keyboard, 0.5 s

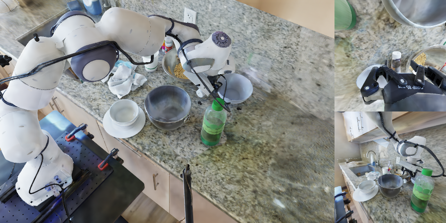R 159 917 805, -5 97 25, -70 -21 69, 80. Camera 1181, 0 81 59, 100 1 0

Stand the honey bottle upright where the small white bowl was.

> a5 f46 w10 j3
